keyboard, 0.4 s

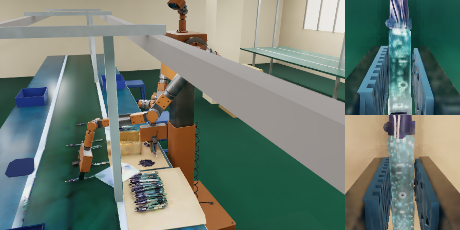R -117 840 1679, 0 100 -1, -95 -1 -32, 13. L -480 850 1385, -26 96 -8, -34 -1 94, 14. Base. Camera 878, 0 34 94, 100 0 0

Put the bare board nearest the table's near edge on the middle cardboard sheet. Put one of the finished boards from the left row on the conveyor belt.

R> f14 w3 z11 L> d2 f9 s3 q1 z12
